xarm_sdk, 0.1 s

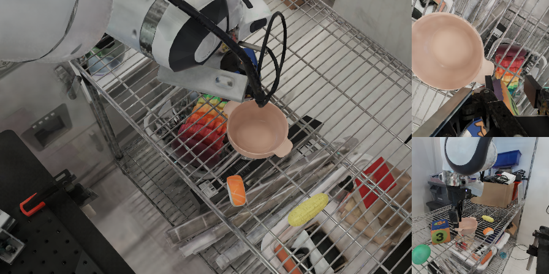R 661 80 109, 4 -3 -100, -51 86 -5, 43. Camera 342 -249 852, 29 33 -90, 75 -66 0
arm.set_servo_cartesian([660.5, 80.0, 109.3, -177.1, 0.9, -149.3])
arm.set_gripper_position(410)

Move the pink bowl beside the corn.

arm.set_servo_cartesian([646.4, 58.5, 118.4, -175.7, 0.6, -143.9])
arm.set_gripper_position(349)
